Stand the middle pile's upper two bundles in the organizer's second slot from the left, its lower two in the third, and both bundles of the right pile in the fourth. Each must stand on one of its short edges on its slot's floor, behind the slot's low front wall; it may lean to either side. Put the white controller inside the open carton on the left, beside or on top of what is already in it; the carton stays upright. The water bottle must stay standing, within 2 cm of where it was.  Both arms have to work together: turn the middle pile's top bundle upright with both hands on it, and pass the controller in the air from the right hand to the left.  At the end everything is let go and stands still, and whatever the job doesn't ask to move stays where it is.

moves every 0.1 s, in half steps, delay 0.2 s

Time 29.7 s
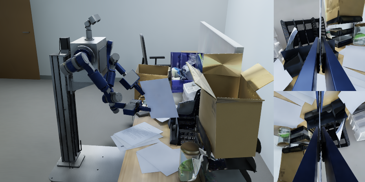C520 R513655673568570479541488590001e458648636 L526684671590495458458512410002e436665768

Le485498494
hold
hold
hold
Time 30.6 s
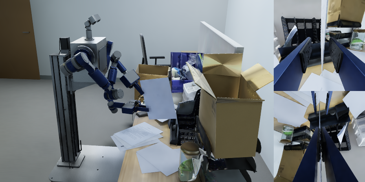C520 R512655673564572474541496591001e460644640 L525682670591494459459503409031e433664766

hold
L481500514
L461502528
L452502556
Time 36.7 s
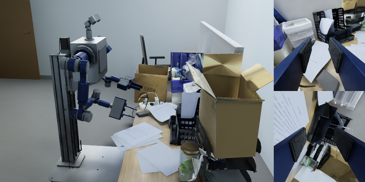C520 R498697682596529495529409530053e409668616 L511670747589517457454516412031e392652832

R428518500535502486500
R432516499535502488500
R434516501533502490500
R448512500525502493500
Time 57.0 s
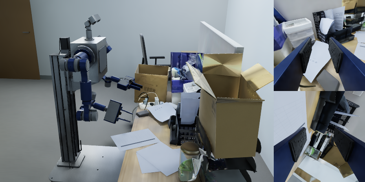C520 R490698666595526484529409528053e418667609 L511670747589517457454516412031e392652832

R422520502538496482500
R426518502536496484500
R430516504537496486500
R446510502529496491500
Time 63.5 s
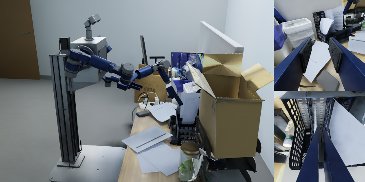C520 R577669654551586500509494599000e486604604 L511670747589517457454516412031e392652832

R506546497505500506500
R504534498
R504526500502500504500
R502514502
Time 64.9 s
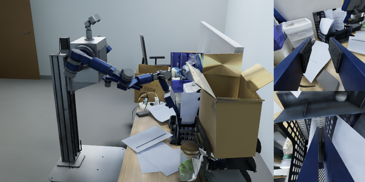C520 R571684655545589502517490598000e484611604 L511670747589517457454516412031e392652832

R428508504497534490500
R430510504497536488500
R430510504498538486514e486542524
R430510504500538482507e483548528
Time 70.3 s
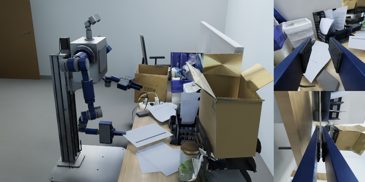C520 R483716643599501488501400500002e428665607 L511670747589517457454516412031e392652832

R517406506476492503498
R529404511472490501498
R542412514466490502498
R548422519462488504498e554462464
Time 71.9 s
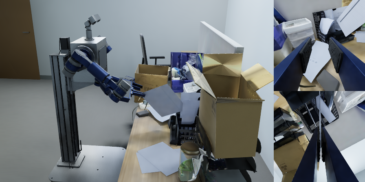C520 R516647653596528505509454588002e475621586 L511670747589517457454516412031e392652832

R564436517468496518498
R570438517470498519498
R584444515472498521498
R594450512474496521498
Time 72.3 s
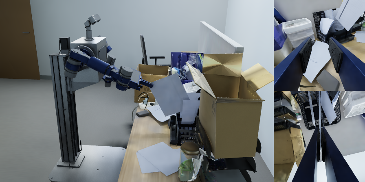C520 R529633656591540498511480597002e482605591 L511670747589517457454516412031e392652832

R603464503484498518498
R610478498492500515498
R606502491498500514498
R599518487504500516499e500516504
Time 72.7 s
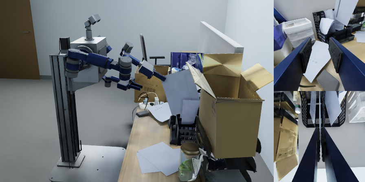C520 R550624658585553493510498599002e485594593 L511670747589517457454516412031e392652832

R585544485506500519498e501528506
R575566484508500519498
R563586483508500519498
R552602482510500521498
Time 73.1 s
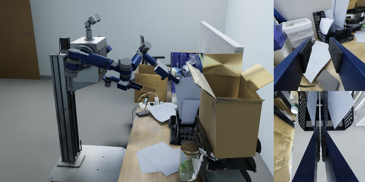C520 R571630655577563494510498600002e485596595 L511670747589517457454516412031e392652832

R541598486510500517498
R529586489507500513498
R517564492505500510498
R511544493
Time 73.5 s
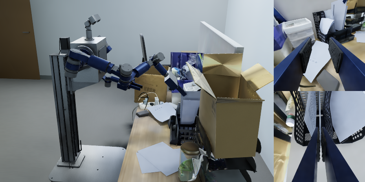C520 R582650651568573499510493599002e485603596 L511670747589517457454516412031e392652832

R508530497502500504498
R504524498
R502514500
hold
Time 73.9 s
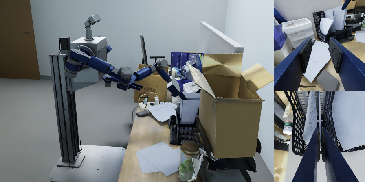C520 R584659650565576501510491599002e485606598 L511670747589517457454516412031e392652832

hold
hold
R500500500500500500514
R500500500500500500508
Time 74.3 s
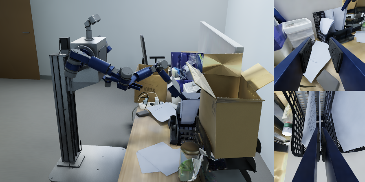C520 R584660650565576501510490599002e484607598 L511670747589517457454516412031e392652832

hold
hold
hold
hold
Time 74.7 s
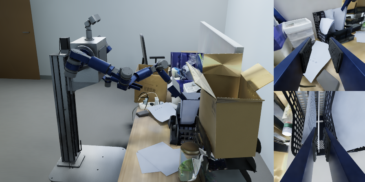C520 R584660650565576501510490599010e484607598 L511670747589517457454516412031e392652832

hold
R478498498502502500500
R456496499
R448508486508510503500
R444518470513518505500
R453534453519524506500
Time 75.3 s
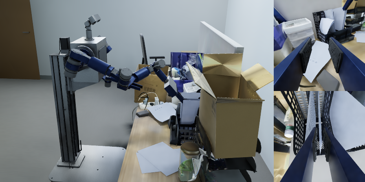C520 R578660651565576502512488599010e483608594 L511670747589517457454516412031e392652832

R463548438525532507500
R474558430525536507500
R486562427527536507500
R494566428527536505500
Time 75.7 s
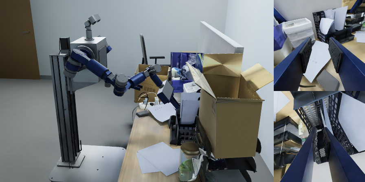C520 R569668640561579501533474591010e477615584 L511670747589517457454516412031e392652832

R500568428526536503500e461548472
R508572429526536501500e462550480
R515574430526536501500
R523576435526534497500
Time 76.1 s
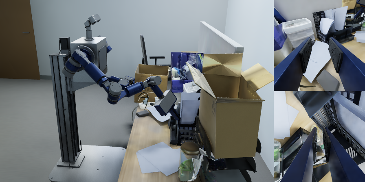C520 R568682625559581501556458571010e469623577 L511670747589517457454516412031e392652832

R530576440526536495500
R531576450524538495500
R532574460524540495500
R527570475524540499500
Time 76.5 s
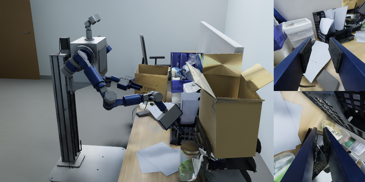C520 R574698610561579500572445543010e464631577 L511670747589517457454516412031e392652832

R523566485524542501500
R515566494522536502500
R510566501519530504500
R506552501512520503500
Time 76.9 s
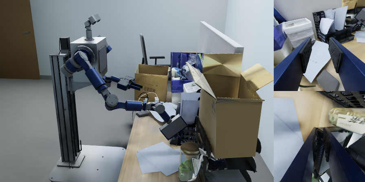C520 R580713604561579495579439508010e466637586 L511670747589517457454516412031e392652832

R505538506506510501500
R502532502504506500500
R500532502
R500518502
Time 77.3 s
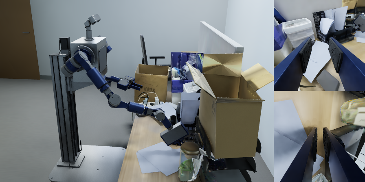C520 R581725604559581493580441493010e469638595 L511670747589517457454516412031e392652832

R500504502
hold
hold
hold
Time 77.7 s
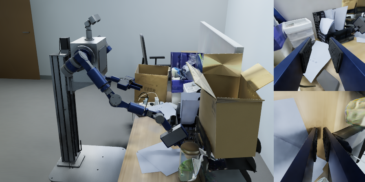C520 R581728604559580493580441492010e470637597 L511670747589517457454516412031e392652832

R500502500
hold
R500504500
R500504500
R500500500
hold
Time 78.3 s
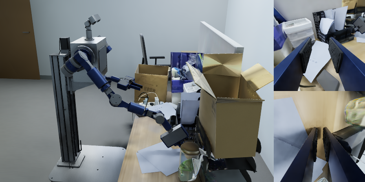C520 R581728604559580493580440492010e470637597 L511670747589517457454516412031e392652832

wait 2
R496502498
R492502497500500504500
R487504495501500506500
R487504495501500506500
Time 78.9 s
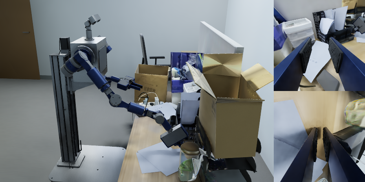C520 R581728604559580494580441492010e470638597 L511670747589517457454516412031e392652832

R485502496501500508500
R485502496501500508500
R485504494501500506500
R483502494501500508500
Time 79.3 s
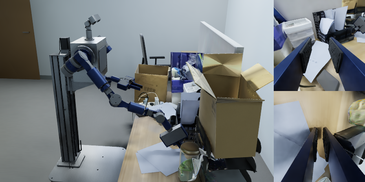C520 R579728604555583495583445491009e470637596 L511670747589517457454516412031e392652832

R481504494501500508500
R483502494501500508500
R481502494501500508500
R481502494501500508500
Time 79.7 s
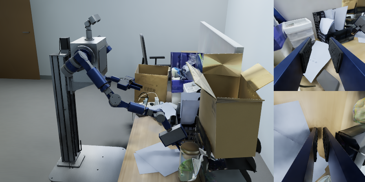C520 R575728603551586496586449491009e469637595 L511670747589517457454516412031e392652832

R481504494501500510500
R481502494501500510500
R479502494501502508500
R479502492499500508500
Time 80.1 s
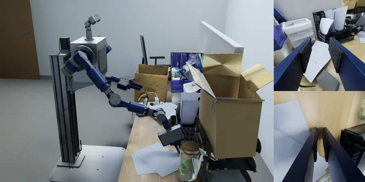C520 R572728602545589496589455491009e469636593 L511670747589517457454516412031e392652832

R481502492499500506500
R481502494
R477502492
R475502491
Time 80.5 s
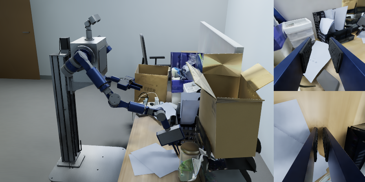C520 R568729601541591496591459491008e468636591 L511670747589517457454516412031e392652832

R473502489
R469502489
R464502488
R460502486
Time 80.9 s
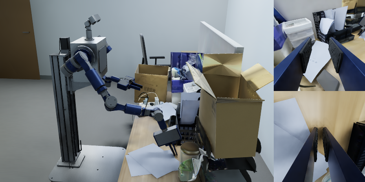C520 R562729599541591496591459491008e463639585 L511670747589517457454516412031e392652832

R454502485
R450502483
R448502482
R446502482
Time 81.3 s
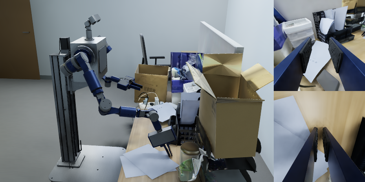C520 R554729596541591496591459491008e455641577 L511670747589517457454516412031e392652832

R444502480
R445502480e452506469
R445504480e453506471
R446502482
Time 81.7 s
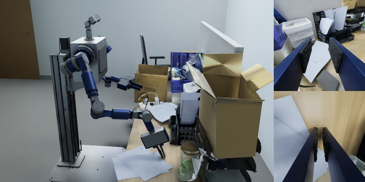C520 R542728593541591496591459491008e446642569 L511670747589517457454516412031e392652832

R450502483
R454502485
R469500489
R481502494
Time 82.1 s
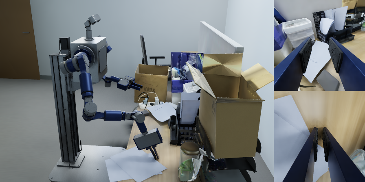C520 R532729589541591496591459491008e437642563 L511670747589517457454516412031e392652832

R490502499
hold
hold
hold
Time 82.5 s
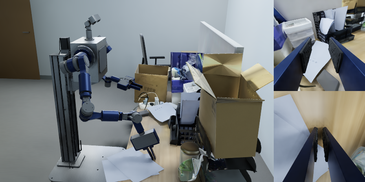C520 R528729588541591495591459491008e434641560 L511670747589517457454516412031e392652832

R498478502500502504500
R497456506499506508500
R484446518496514517500
R469444528492520523500
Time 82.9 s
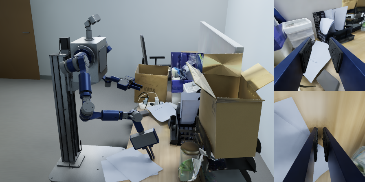C520 R527726588538592495592462490008e436640560 L511670747589517457454516412031e392652832

R456448539488522523500
R445454546484526524500
R433456554480524518500
R428458558475520513500
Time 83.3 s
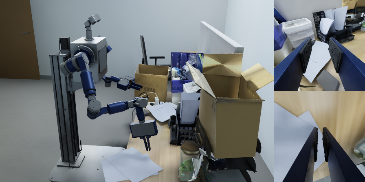C520 R518715594520596483594476476008e445640566 L511670747589517457454516412031e392652832

R424462559470512499500
R424464559466504488500
R429470550468494479511e490540559
R438474541469488471511e480540553
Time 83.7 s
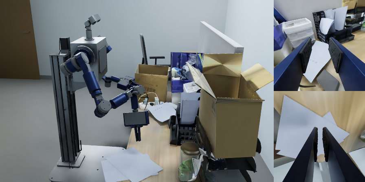C520 R502706606512591461591474468008e452644578 L511670747589517457454516412031e392652832

R441480533472484467510
R445482526476480464507
R448486518482476464509
R447490512486474463507
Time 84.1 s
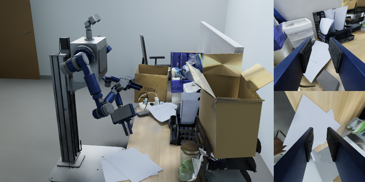C520 R489701614535575444584448485025e448652588 L511670747589517457454516412031e392652832

R448492504492472463509
R449496497496472462507
R448500488502470464509
R448502484506468465507
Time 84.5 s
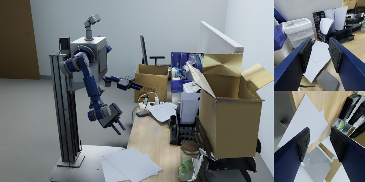C520 R477699616565555448566425505038e441655587 L511670747589517457454516412031e392652832

R449504473510468467509
R448508469515466468507
R450510465517466472509e452474433
R454512463519466474507e457472438
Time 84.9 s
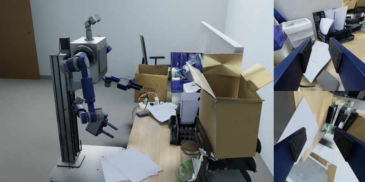C520 R466699612588536469541410511052e432654576 L511670747589517457454516412031e392652832

R455512457521466476500
R455514457524466479500
R459514458522470483500
R463512460523472485500
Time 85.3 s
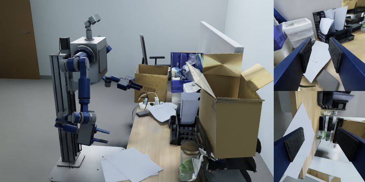C520 R456702603598520498520402502059e423649565 L511670747589517457454516412031e392652832

R472510467519478488500
R479510474513484491500
R489506487506492497500
hold
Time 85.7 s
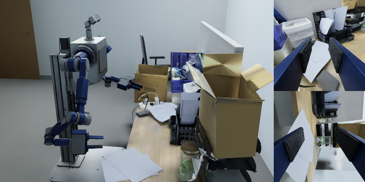C520 R449704595598508519510401490059e418647562 L511670747589517457454516412031e392652832

hold
hold
hold
R500532502500500498500
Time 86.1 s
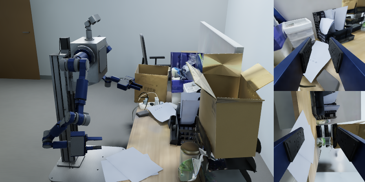C520 R448705594597507521510401488059e417648563 L511670747589517457454516412031e392652832

R502564504502500496500
R507580507
R513586505
R552558512
R589532521
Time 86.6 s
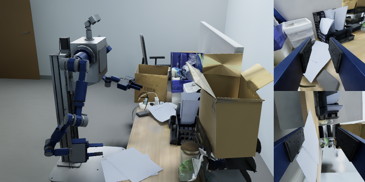C520 R449719594597505522508401488059e413655571 L511670747589517457454516412031e392652832

R594514516
R586502515
R547496509500500500485
R512494503500500500485
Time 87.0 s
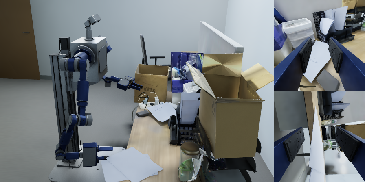C520 R466725598597505522508401488059e418657576 L511670747589517457454516412031e392652832

R500488502500498500477
R498480500500500500481
R500476498500500500476e505482473
R502476500500500500480e505480471
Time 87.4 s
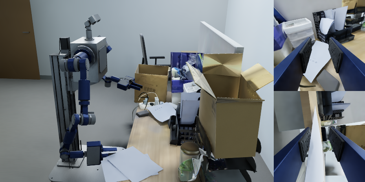C520 R469724599597506522508401488032e422655574 L511670747589517457454516412031e392652832

R502480498500500500483
R502486498500500500488
R502492498
hold
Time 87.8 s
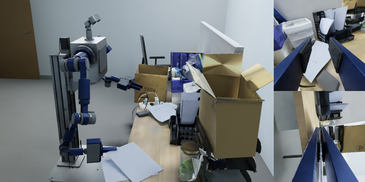C520 R470719599597506522508401488002e423652569 L511670747589517457454516412031e392652832

hold
hold
R502478500504500502499
R506456499506502501499
R521430504514504500499
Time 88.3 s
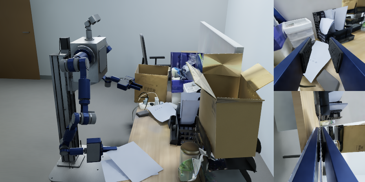C520 R470717599597506522509401487002e424650567 L511670747589517457454516412031e392652832

R529410511522504502499
R542404518528506501499
R553404526532508501499
R560408534536506500499
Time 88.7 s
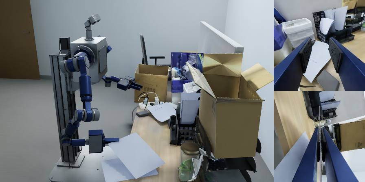C520 R475701601598504520509404474002e430641560 L511670747589517457454516412031e392652832

R564414537538506502499e520458478
R569418541538508502499e516464482
R569420541540508502499
R569420541540508502499
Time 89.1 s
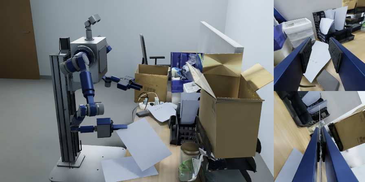C520 R488682609599500515508415448002e437632555 L511670747589517457454516412031e392652832

R569420541539508504499
R569420541539508506499
R567418539539510506499
R567418539537510506499e521492510
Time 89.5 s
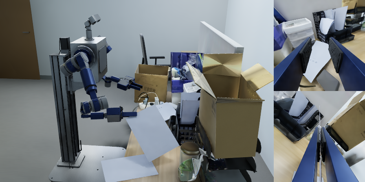C520 R503665617600499508506435425002e443627554 L511670747589517457454516412031e392652832

R567416539537510506499e524496514
R564416537537510508499
R562418537537508508499
R564418535535508506499
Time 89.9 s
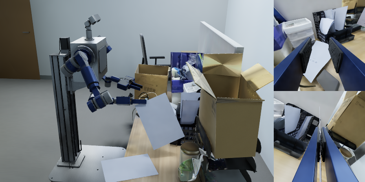C520 R518647625600504500502459409002e450625558 L511670747589517457454516412031e392652832

R566416535533508504499
R572416532530510503499
R580416530528510501499
R591430520522508500499e536488536
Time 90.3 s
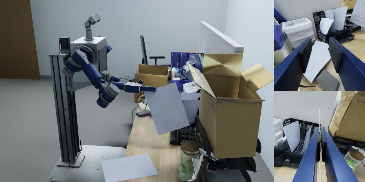C520 R532629632600508495496484401002e461621565 L511670747589517457454516412031e392652832

R598444511516506500499e525492527
R609470502511504505499
R618488495505502510499
R609512488504500514499
